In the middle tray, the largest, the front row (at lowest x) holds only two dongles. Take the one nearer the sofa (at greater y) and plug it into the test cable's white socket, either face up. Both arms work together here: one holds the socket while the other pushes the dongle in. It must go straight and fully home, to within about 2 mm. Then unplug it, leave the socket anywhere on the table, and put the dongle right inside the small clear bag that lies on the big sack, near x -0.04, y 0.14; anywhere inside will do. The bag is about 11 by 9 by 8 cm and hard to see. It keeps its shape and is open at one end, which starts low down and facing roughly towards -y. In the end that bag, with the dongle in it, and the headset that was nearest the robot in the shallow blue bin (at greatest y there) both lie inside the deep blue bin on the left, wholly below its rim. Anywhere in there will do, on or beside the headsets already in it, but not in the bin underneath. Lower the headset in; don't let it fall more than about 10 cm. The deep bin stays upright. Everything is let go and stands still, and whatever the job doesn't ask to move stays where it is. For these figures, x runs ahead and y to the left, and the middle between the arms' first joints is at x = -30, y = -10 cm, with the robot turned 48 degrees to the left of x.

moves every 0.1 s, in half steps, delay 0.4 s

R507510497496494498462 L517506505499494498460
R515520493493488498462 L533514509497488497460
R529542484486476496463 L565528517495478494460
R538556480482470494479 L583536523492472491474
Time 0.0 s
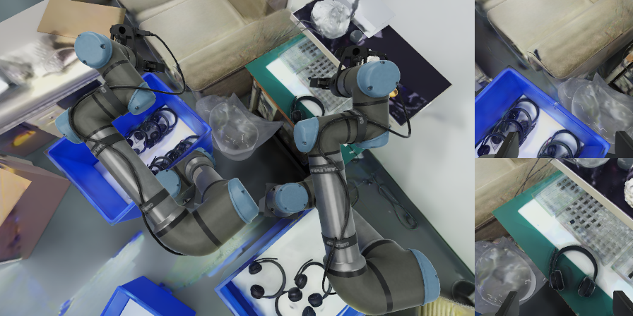C576 R581678362504586550600500492087 L425680379504587549600502490088

R548570474478462492494 L613548532490462488490
R554576472477458490500 L627554536489456486500
R556580470477456490500 L638560537486452486500
R556580470478456492500 L638560537486452486500
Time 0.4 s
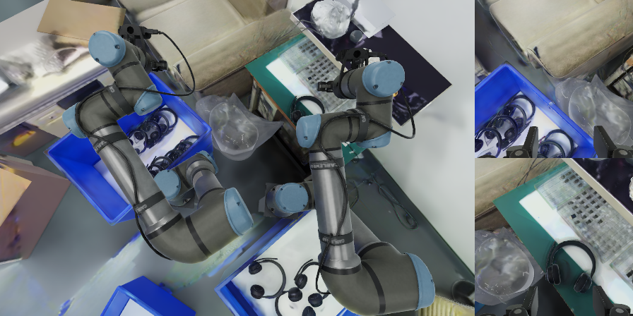C576 R585683360501590544600497504049 L434683381501588547600498502047

R556578470480456498500 L640558539489452486500
R556578470484456503500 L641558540489452486500
R556578470489458509500 L641558540489452486500
R553578470492458512500 L641558540487452484500
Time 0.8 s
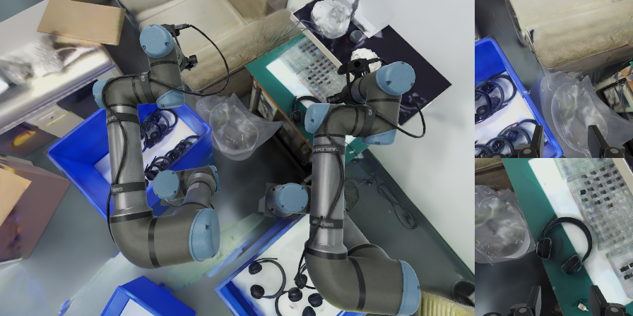C576 R595697355496595531595494531049 L458694388496592539595491530045

R554578472496458514500 L640558536489452486500
R554578472496458514500 L641558537489452486500
R556578470500460516500 L641560537487452487500
R554576472503460516500 L642560539486452486500
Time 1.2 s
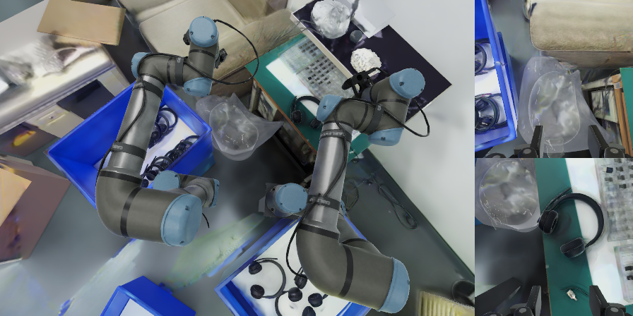C576 R605711349485597521583500556049 L483704395494595531580486558045

R554576472509462518500 L643560536486452486500
R553578473514464517500 L643560536487452484500
R554578472519468520500 L643560536487450484500
R554576472522468521500 L642560539487450484500
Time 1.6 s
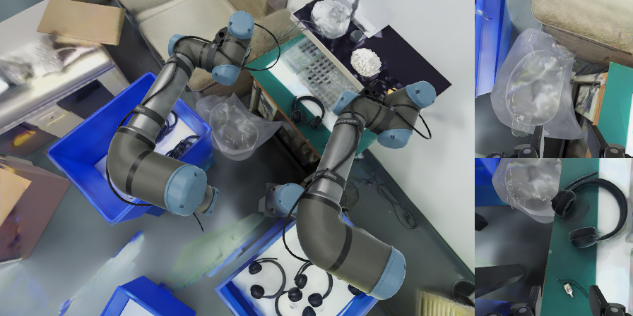C576 R615724344472595515566508575049 L508715402495598522558485580045

R549580475519472520500 L641560537486452486500
R543582480518474516500 L641562537487452487500
R530584486513482513500 L641562537489452486500
R522584490510486510500 L642562539489452486500
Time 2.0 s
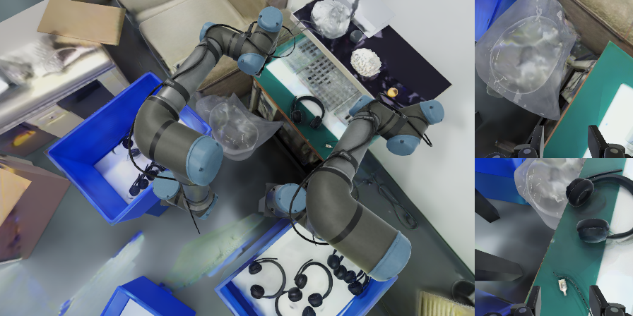C576 R624738339457589517547506588049 L534725408499599513529488595045

R509584495505492506500 L638564540490456485500
R503584497503494503500 L632566542491458486500
R497574500 L621570541496462488500
R497564500 L612568543497466490500
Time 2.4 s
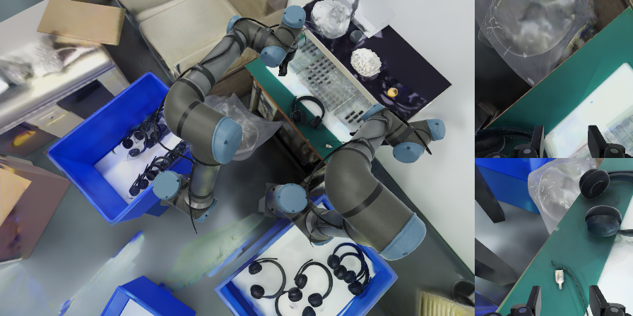C576 R631753336448583519535501594049 L559736415505600506498494600045

R497536500 L600566540498470491500
R497516500 L591562539501474492500
L569550531502480493500
L553540524501486494500
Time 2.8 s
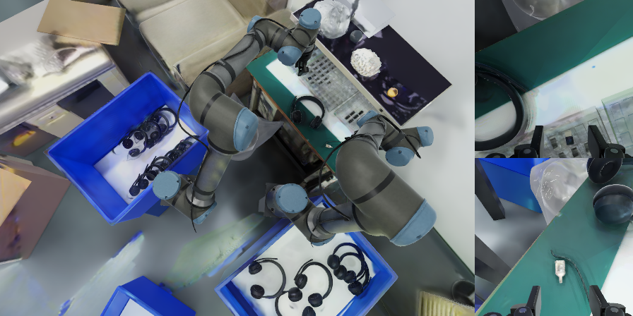C576 R631766336446582518532500595049 L581747423512599504473499596045

L526520513499492498500
L511510504
hold
hold
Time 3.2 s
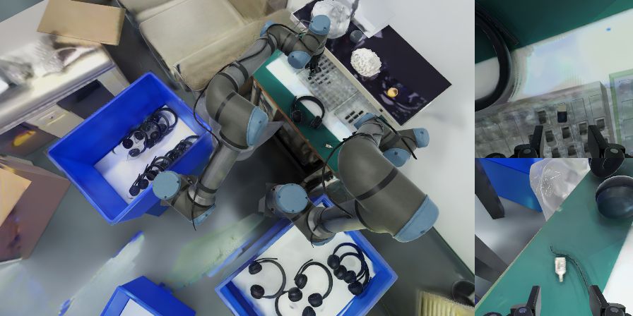C576 R631768336446582518532500595049 L595756429516599507460500592045

hold
hold
R490510503500500500475 L507514502502500499477
R479520506500498500475 L511526504500500500477
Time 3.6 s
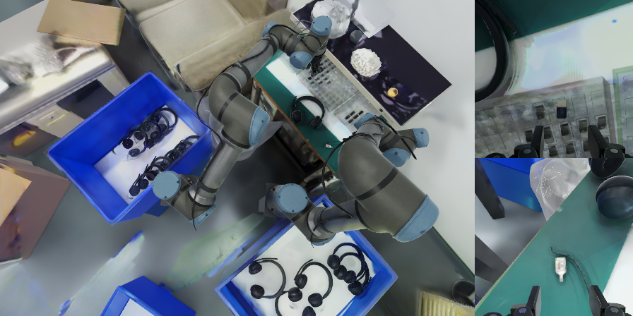C576 R631768336446582518532500595049 L596758430516599506459501591045

R463534512500498500476 L519546505500500500478
R456540512500496500491 L521554506498498501494
R456542512 L519556505
R462540510 L517550505
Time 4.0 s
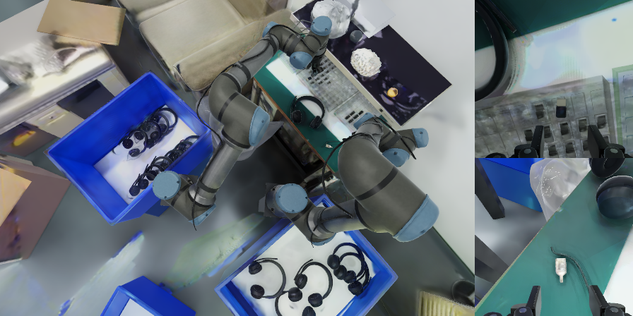C576 R629770336446582518532500595033 L597759430516598507459500591028

R471536508 L513542503
R475532507 L510538502
R487520506 L504524502
R494508502 L501512502
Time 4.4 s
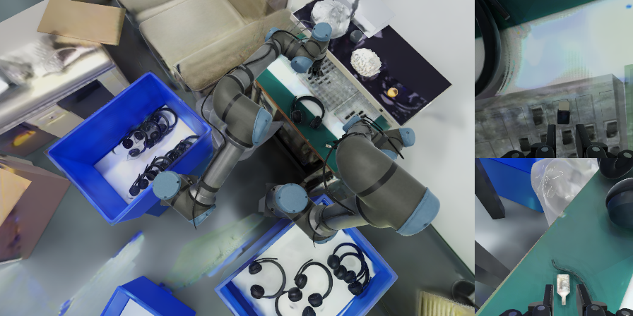C576 R622777338446582517530500595025 L600768431516599507458500591022

hold
hold
hold
hold
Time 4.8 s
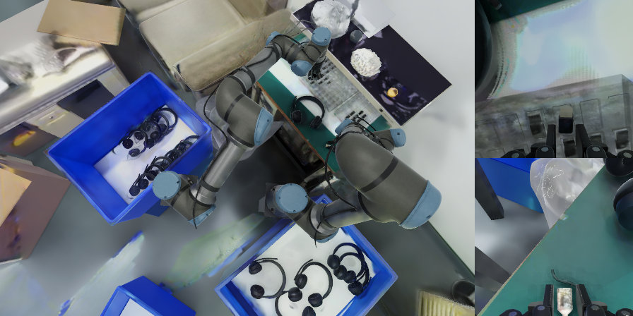C576 R619781339446582517530500595025 L601773432516599507458500591022

hold
R498502501 L499500498
L496502498
L496502498
hold
R498502501 L500496503
R500504500 L500498503
L500500500
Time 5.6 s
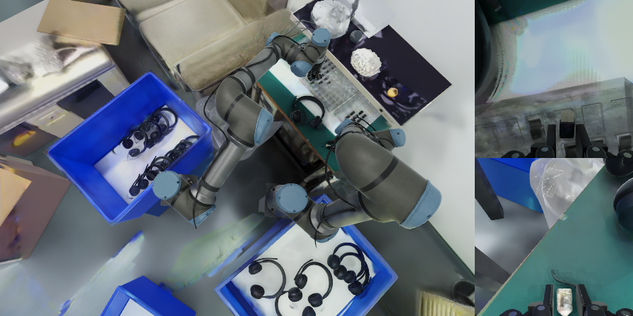C576 R618781339446582517530500595025 L601774431515599506458501591022

R500504500
L500502500
L500502500
R500502500
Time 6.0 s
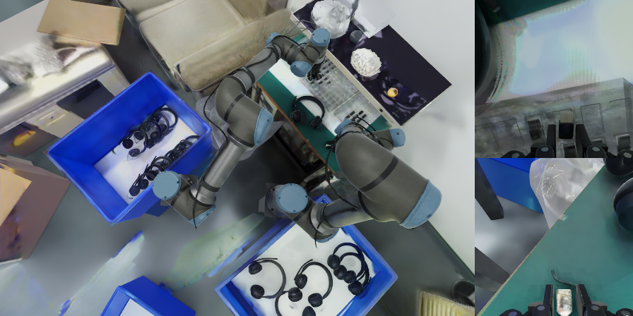C576 R618781339446582517530500595025 L601774431515599507458501591022

L500504500
R500504500 L500506500
L500506500
R500504500 L500508500
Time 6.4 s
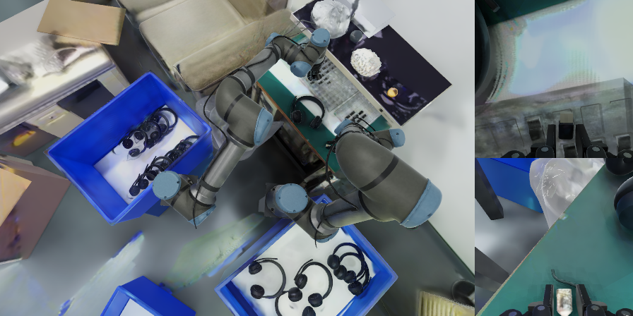C576 R618782339446582517530500595025 L601774431516599507458500591022

R500500500 L500500500
hold
hold
hold
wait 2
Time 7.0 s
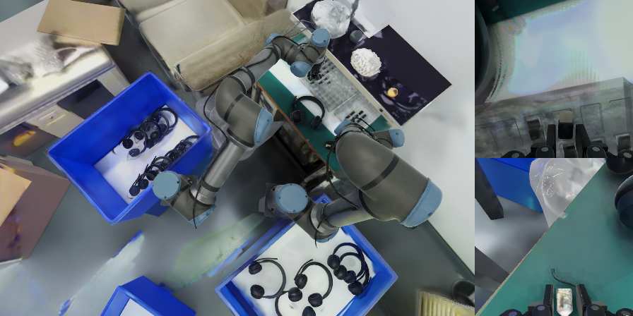C576 R618782339446582517530500595025 L601774432516599507458500591022

R500500500
R500502500
hold
R500504500
R499504498
R499504498
R499504498
R500504500
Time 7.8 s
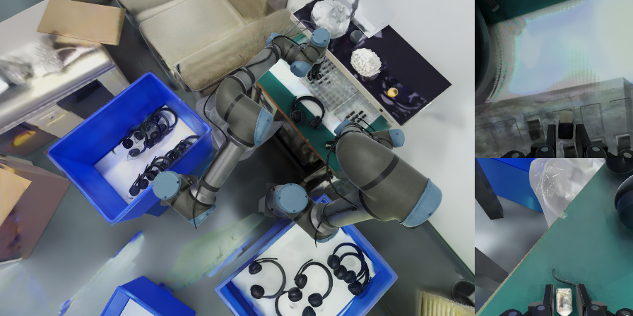C576 R618782339446582517530500595025 L601774432515599507458500591022

R500506500
R500504500
hold
R500500500
R500500500
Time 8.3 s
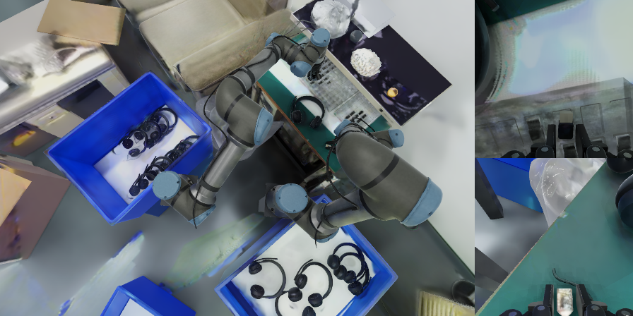C576 R618783339446582517530500595025 L601774432515599507458500591022

hold
hold
R500498500500500500475 L500500500500500500478
R500498500500500500475 L500500500500500500478
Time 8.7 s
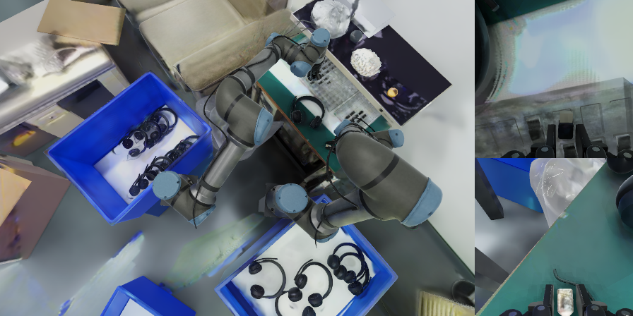C576 R618783339446582517530500595024 L601774432515599507458500591022

R500498500500500500475 L500500500500500500479
R500498500500500500484 L500500500500500500487
R500500500500500500484 L500500500500500500487
R500500500500500500484 L500500500500500500487
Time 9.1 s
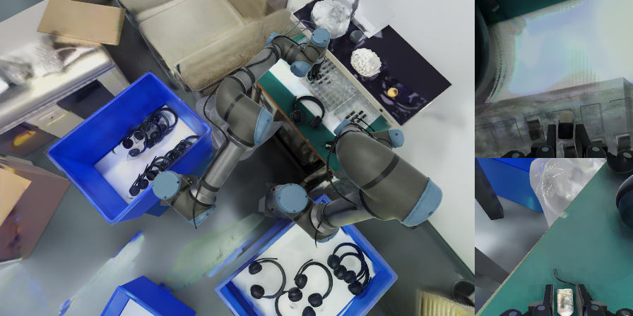C576 R618783339446582517530501595015 L601774432515599507458500591013

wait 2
R500480500 L499480498
R500462500 L497462497
R500432503497506503490 L491432486498492501490
R497418503491512505490 L486412480495484504490
R492428506482524512490 L481420464488466507490
R486454509474534516490 L479442452483456511490
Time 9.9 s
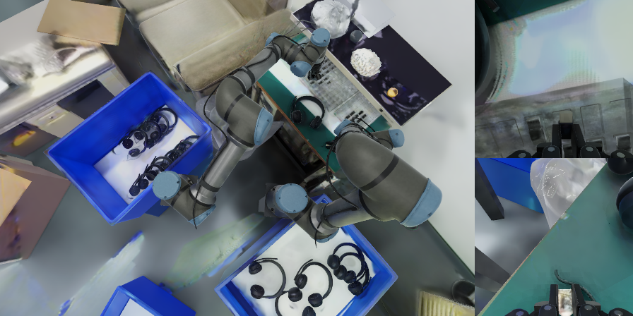C576 R618780339445582517530501595015 L600773431515599506458501591013

R480472511465546523490 L474452436477442513490
R478470510459554526490 L470446429474434516490
R474462513451562532490 L467438421470426520490
R472460513448568534490 L466436417468420521490
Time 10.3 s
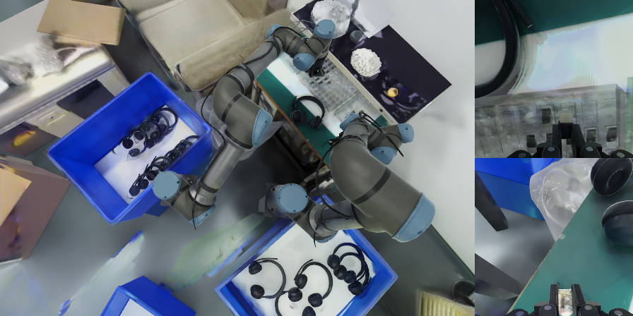C576 R617768340443580516542512590015 L597761426510599501443505582013

R469456515439574539490 L465436412468418521490
R469456515435578540490 L464436411468418521490
R468458518428576541490 L468452410463420512490
R469464515423572542490 L474468408460420504490
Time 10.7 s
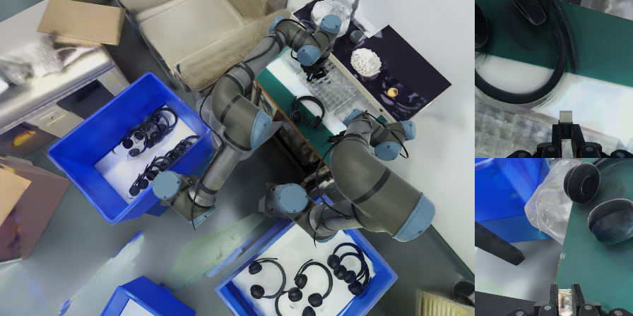C576 R612762342434574516565544562015 L591752412501599485413508548013

R467466516422568543490 L486498403459422487490
R467468516420566544490 L494516404458424477490
R467468516420564544490 L497530404459426469490
R470470517417564544490 L497528407458426467490
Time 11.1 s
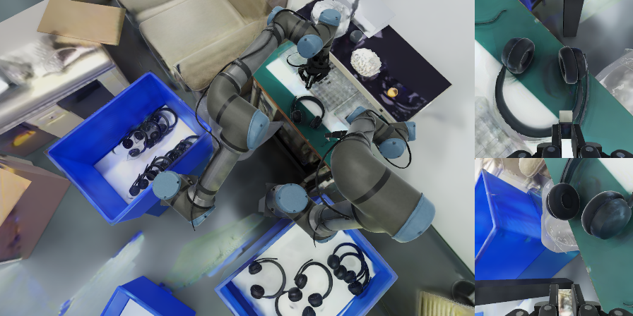C576 R606754344426564520565576502015 L586744395505593464400504498013

R469476515417558544490 L498528409459428469490
R469480515417552544490 L497528410459428469490
R470484514425544541490 L499526419462434472490
R474484513431540538490 L496524426464440475490
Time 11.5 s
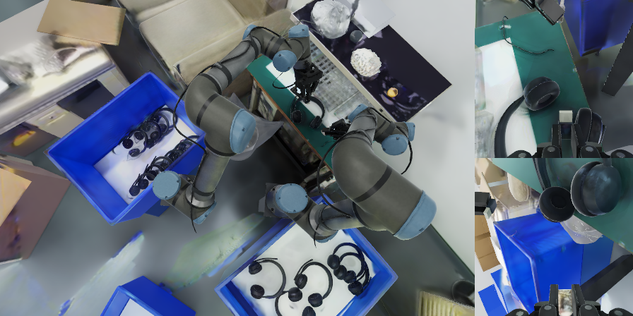C576 R600748347418552523531574441015 L585749378540577451414512450013

R478488510441534532490 L498518440471452480490
R481490508447532530490 L497516446476458483490
R484492508458524524490 L503506459481468487490
R487492506464522519490 L508498465486474489490
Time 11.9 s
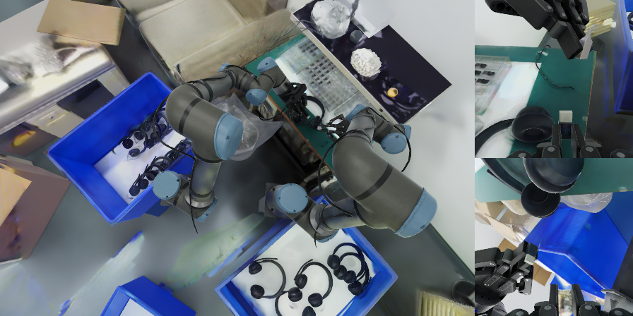C576 R595745350413542525493540409015 L584755363572556458445509417013

R491494505474514513490 L520482476492488493490
R493496503480512511490 L523472481496494498490
R497498503492504506490 L519476492
L507486497
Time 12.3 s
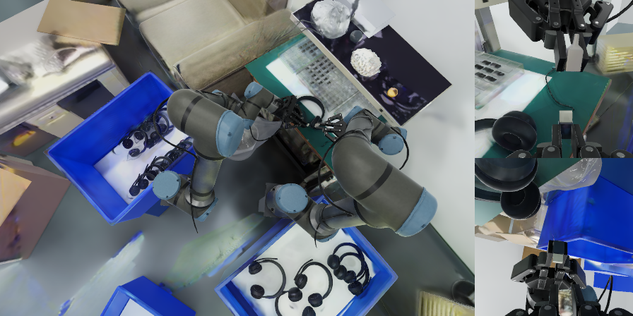C576 R592743351411536529473510404015 L585756355585544469465501406013

L500496500
hold
hold
hold
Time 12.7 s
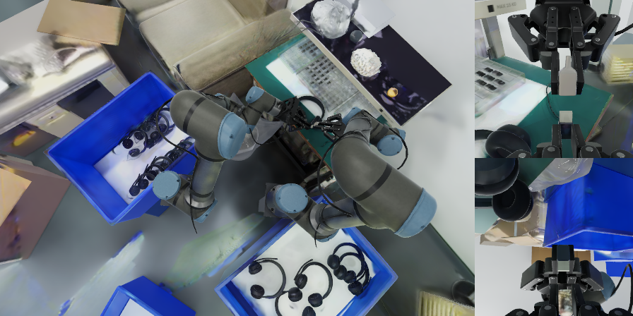C576 R591743351411534530468500405015 L588753353586542471468500405013

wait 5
L502496499
L502492499
L502488496
L502488496
L502492496
hold
hold
